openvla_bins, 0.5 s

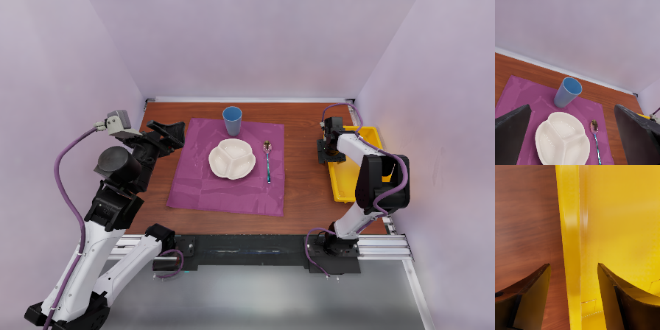R 365 -16 922, 29 15 94, 95 -9 -28, 50. L -225 -103 592, 8 -88 47, 87 -16 -46, 87. Camera 853, 0 -48 -88

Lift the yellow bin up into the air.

128 128 129 128 128 128 145 128 128 128 128 128 128 253
